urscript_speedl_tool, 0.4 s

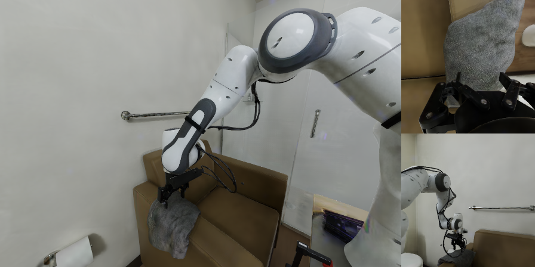R -111 436 505, 1 100 -1, -70 0 -71, 88. Camera 396, 0 21 98, 100 -2 0

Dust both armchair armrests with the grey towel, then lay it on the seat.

speedl(in_tool([0.000, 0.000, 0.026, 0.00, 0.00, 0.00]), a=5)
rq_move(0)
